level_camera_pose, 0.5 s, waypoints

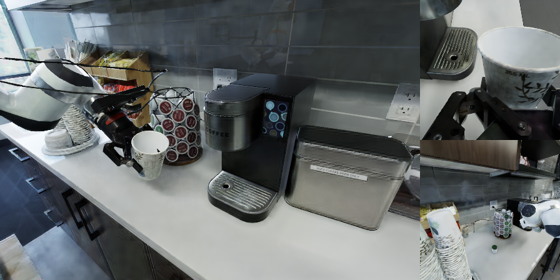R -163 299 453, 69 61 -40, -52 3 -85, 73. Camera 463, -1 47 89, 100 3 0
R459575363569561460448503415073

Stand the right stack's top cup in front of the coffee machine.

R477591345583537458455501411073
